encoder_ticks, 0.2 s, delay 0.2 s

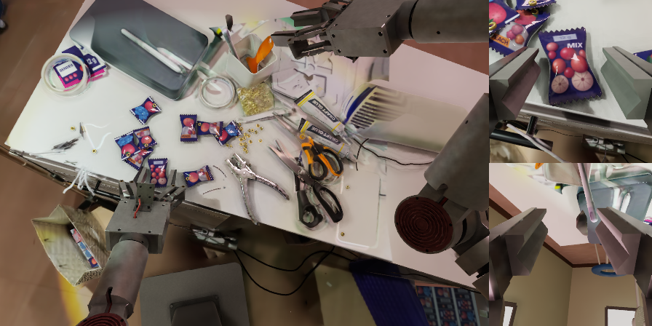R joints 152 -91 -62 -85 3 109 136, 584 -221 234, 55 36 -75, -64 76 -11, 39. L joints 50 104 -10 -75 7 87 -86, 414 31 16, 67 -15 -72, -22 -98 0, 48. Camera 265 -27 640, 23 -19 -95, -15 -97 16
3782,1011,1338,1086,2079,3285,3595,39,2613,3233,1929,1200,2122,3038,1075,48

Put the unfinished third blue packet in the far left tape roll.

3778,1009,1338,1085,2080,3284,3594,40,2609,3232,1933,1200,2117,3039,1071,40
